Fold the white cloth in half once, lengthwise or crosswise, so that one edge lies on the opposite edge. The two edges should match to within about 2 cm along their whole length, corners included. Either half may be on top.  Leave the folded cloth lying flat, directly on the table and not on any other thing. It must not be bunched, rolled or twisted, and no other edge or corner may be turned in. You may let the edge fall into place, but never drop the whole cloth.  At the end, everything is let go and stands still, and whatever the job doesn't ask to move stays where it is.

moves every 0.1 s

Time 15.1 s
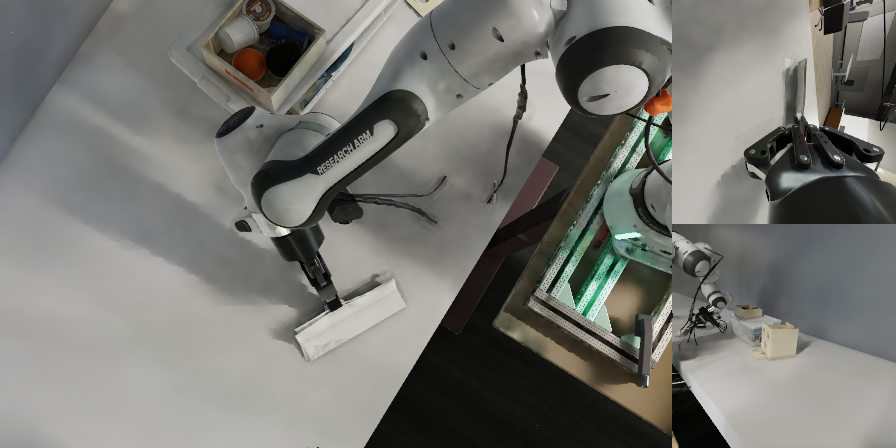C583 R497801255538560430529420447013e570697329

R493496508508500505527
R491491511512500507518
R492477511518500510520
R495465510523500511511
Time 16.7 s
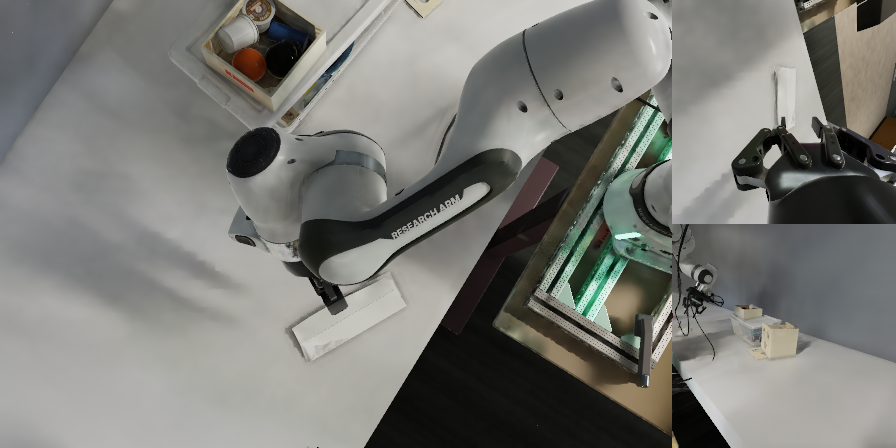C583 R496780258524587456542450424050e587675314

R497497496
R498497497
R499498498
hold
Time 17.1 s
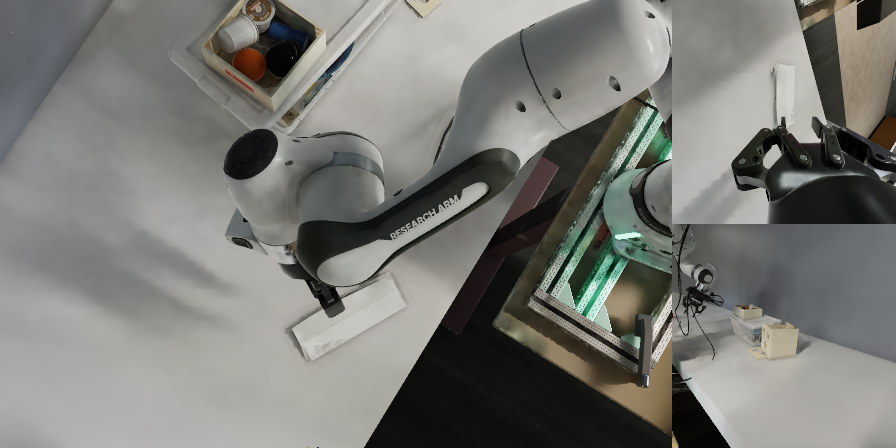C583 R495780257524587456542450424050e586675314

hold
hold
R502500500
hold
hold
hold
R502499501
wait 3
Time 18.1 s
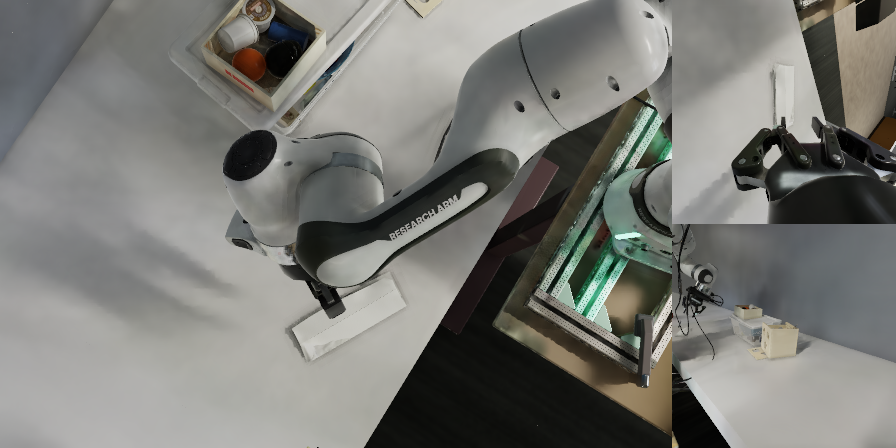C583 R495780257524586456542450424050e586675314

hold
hold
hold
hold
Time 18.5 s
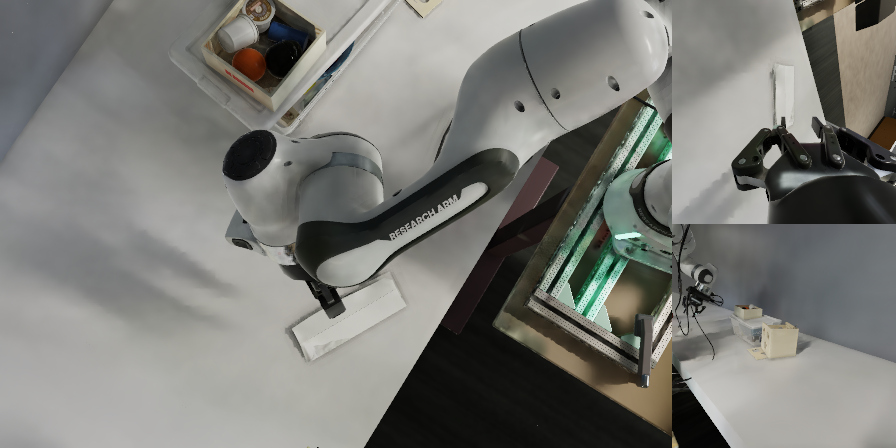C583 R495780257524586456542450424050e586675314

hold
hold
hold
hold
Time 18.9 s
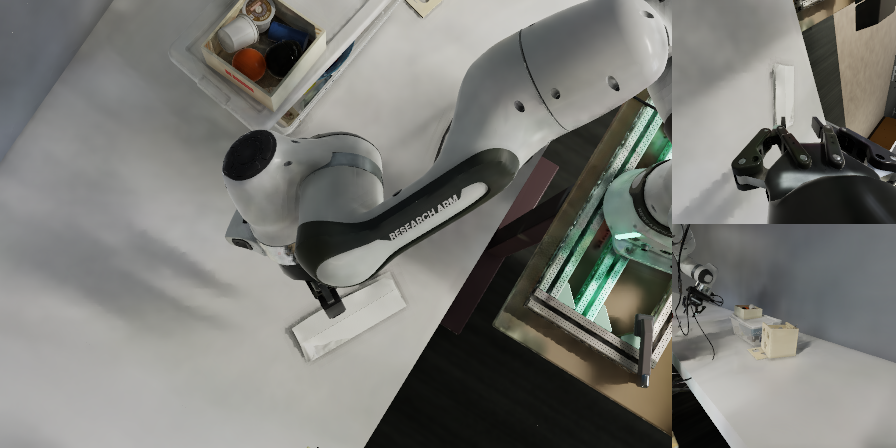C583 R495780257524586456542450424050e586675314

hold
hold
hold
hold
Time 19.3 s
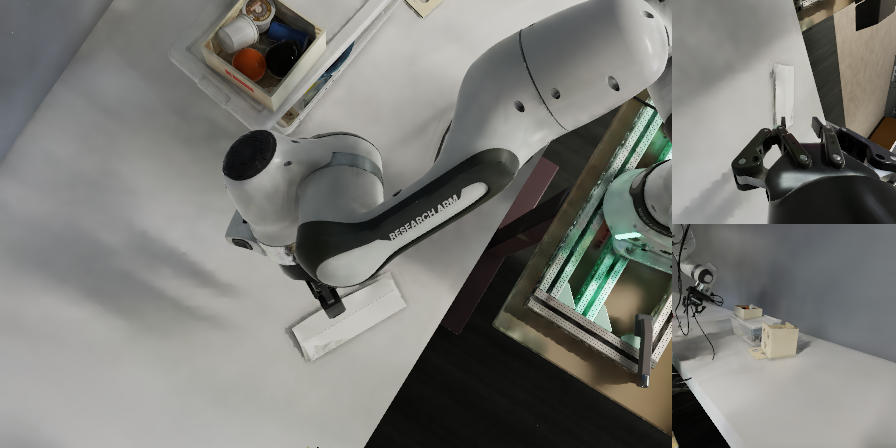C583 R495780257524586456542450424050e586675314

done
